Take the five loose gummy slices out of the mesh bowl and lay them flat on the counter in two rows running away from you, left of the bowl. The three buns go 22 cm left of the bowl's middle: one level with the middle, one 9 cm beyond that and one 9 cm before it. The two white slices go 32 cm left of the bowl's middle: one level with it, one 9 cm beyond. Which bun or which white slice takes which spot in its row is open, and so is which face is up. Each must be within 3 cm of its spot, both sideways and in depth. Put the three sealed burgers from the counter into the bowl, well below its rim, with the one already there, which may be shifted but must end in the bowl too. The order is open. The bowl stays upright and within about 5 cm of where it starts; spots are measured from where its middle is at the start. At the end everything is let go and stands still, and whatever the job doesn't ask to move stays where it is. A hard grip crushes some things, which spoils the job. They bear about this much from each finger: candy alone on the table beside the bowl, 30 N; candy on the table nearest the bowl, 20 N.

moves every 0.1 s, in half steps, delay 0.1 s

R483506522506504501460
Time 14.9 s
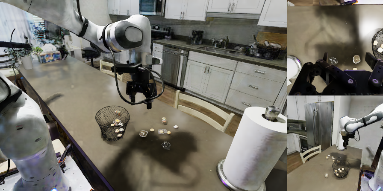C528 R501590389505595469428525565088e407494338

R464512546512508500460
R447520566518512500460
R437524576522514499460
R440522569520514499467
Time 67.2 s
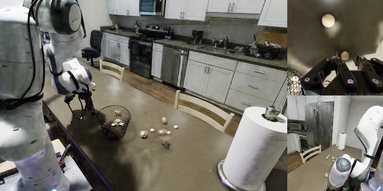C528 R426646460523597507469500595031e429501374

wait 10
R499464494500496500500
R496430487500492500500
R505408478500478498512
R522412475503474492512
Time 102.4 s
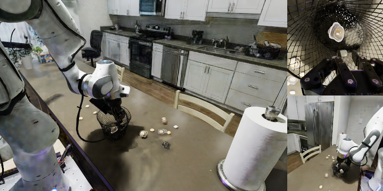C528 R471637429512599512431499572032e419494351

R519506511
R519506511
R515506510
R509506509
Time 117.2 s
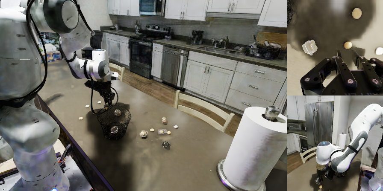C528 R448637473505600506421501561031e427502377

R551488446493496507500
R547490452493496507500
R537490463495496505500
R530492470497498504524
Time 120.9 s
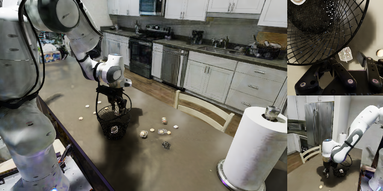C528 R464641457498600498419499558055e431501373

R508532513503504496500
R508522513503504494500
R508514513503504494500
R506510513503504494500
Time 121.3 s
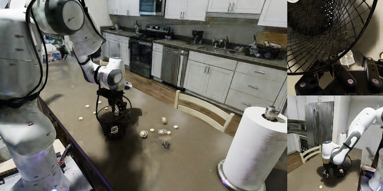C528 R464645457497600498419499559055e433502376

R507510511503504494500
R507510511503504494500
R505510509503502496470
R503510506502502498470
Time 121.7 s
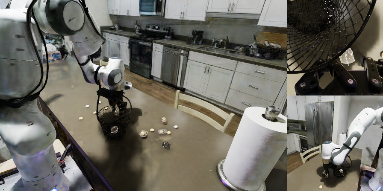C528 R464645459499600499420500560052e433503376

R502506502500502498473
R500502500500500500483
R500498500500500500494
hold
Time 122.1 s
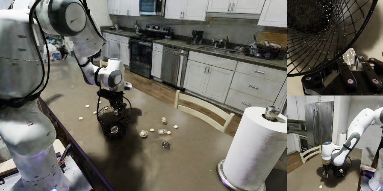C528 R464646459500600499420500560026e434503377

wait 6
R500484500
R500470500
R498440498
R497414494
R493424491
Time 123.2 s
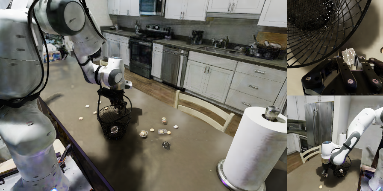C528 R465643460500600500421500561026e433502376

R491444489
R490470485
R490490485
R492498485
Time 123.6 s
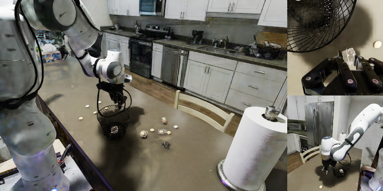C528 R465635461501600500421501561026e429500372

R495500489
R499498492
R499498496
hold
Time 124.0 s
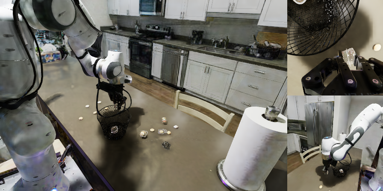C528 R464635459499600499420500560026e429500371

hold
hold
hold
hold
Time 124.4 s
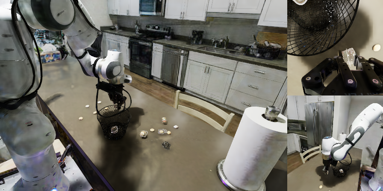C528 R464635459499600499420500560026e428499370

hold
R502464500500496498500
R502426498502492498500
R502384484504478497500
R503356474509464495500
R504362440511454493500
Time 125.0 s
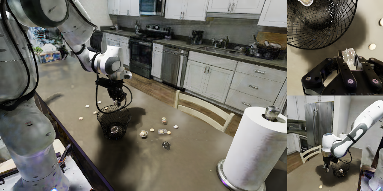C528 R464626458500600500416499555026e424497365

R504380408511450493500
R504442392509454493500
R504492390509458493500
R503530398509462495500
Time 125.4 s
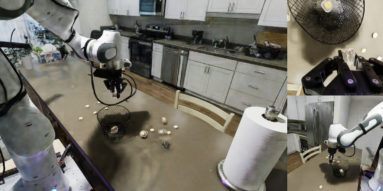C528 R465610448501600505406499533026e412494350

R504560426511464495500
R505578450513466496500
R502588468513466496500
R502566484510474497500
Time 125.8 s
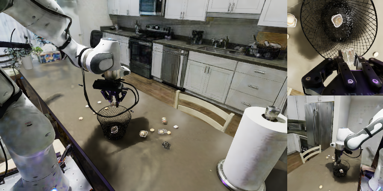C528 R465618434501600509401499515026e408494343

R504570497508482499500
R507574505506488499500
R507582509506490499500
R507578509504492499500
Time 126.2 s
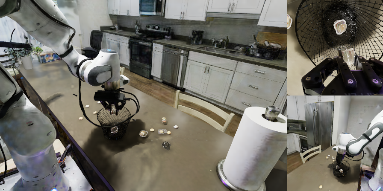C528 R464628431500599511400499506026e411494345

R509570511504496499500
R510560515
R510550515
R510542515
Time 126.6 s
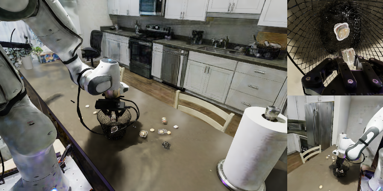C528 R464637430499599512400499504026e416494352

R510536515
R510530515
R510528515
R510528515
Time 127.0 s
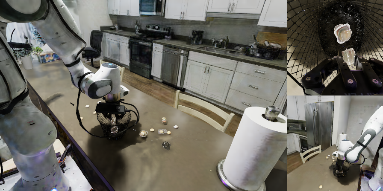C528 R464642430499599512400499504026e420495356

R510528513
R510522513
R510518513
R510512515
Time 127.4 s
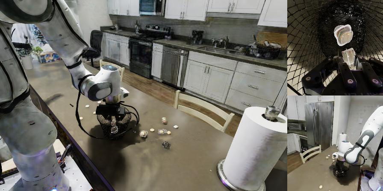C528 R464644430499599512400499504026e421495358

R510508515
R512506516
R512506516
R510506513
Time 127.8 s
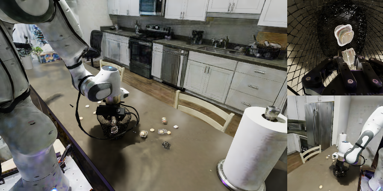C528 R464645430500599513400499504026e422495359

R507506511500498498516
R505504509500500500516
R503502504500500500514
hold
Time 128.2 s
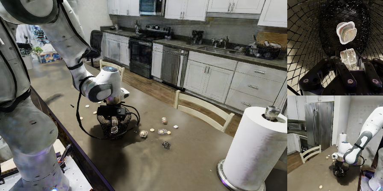C528 R465645432500599513400500504040e423496360

hold
hold
hold
hold
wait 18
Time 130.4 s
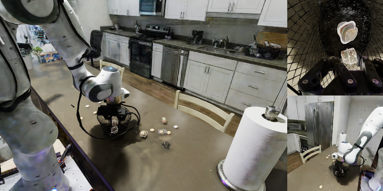C528 R466645432500599513400500504042e422496360

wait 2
R501466496
R501432490
R504390482
R511362477
R522346471492512499513
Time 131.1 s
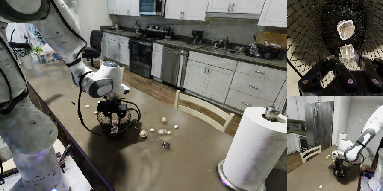C528 R466637431500599513400500501042e418494353

R530344468484520500513
R553354467478528501510
R571368469476530501500
R586408473477530503500
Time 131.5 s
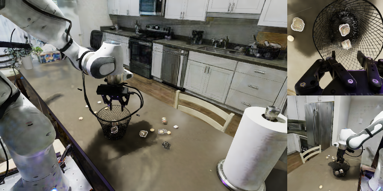C528 R470615426500600507400500508055e407494339

R595442480477528503500
R597470485477524505500
R600500489477524507500
R604520494479524507500
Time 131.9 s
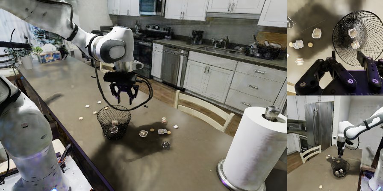C528 R482604421501600499402501519055e407494339

R603534496479524507500
R598552493479524509500
R590564492477522509500
R584572493479522509500
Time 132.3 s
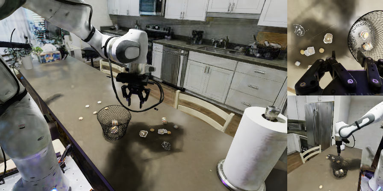C528 R496608418497599490404500529055e418494349

R570584491479522507500
R556588491479522507500
R543584492481520506500
R537572497483518504500
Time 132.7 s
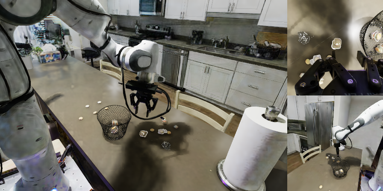C528 R502618415492598483407499536055e428496356

R528562500488516502500
R524552501490512501500
R520546501492510501500
R520540503494510499500
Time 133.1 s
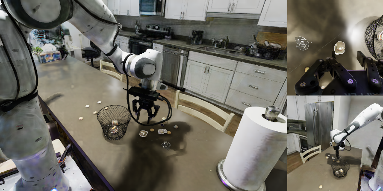C528 R504626413488597478409498540055e434498361

R520536503494510497500
R520534503494508497500
R520534503494508497500
R520534505494508497500
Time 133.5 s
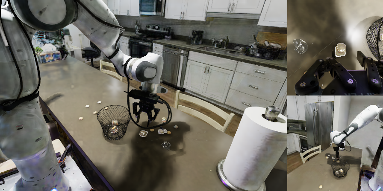C528 R504629412487596477409498542055e436499363

R520532505496508497500
R519528507496506497500
R519522507497506496500
R519518509497506496500
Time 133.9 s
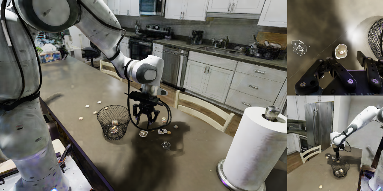C528 R504631411486596476410498543055e437499363

R519516509497506496500
R519516509497506496500
R519516509499506496500
R515514508
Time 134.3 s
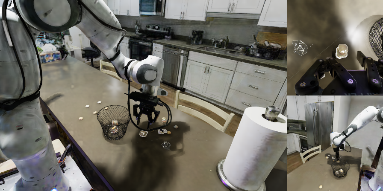C528 R505632412487596476410499544055e438500364

R511512506
R506506503
hold
hold
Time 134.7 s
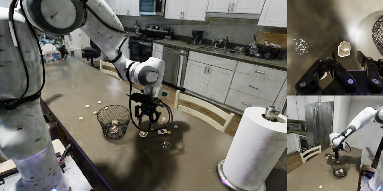C528 R506634412487596475411500546055e440501365

R498496500
R498496498
R498496498
R496496497
R496496497
R496496499
R496496499
R496496499
R496496497
R496498497
R496500497
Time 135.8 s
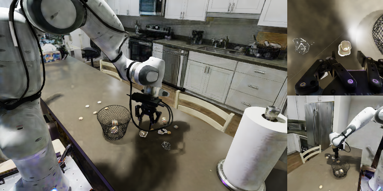C528 R507634413488596476411500546055e440501365

R494500497
R494500497
R496500497
hold
hold
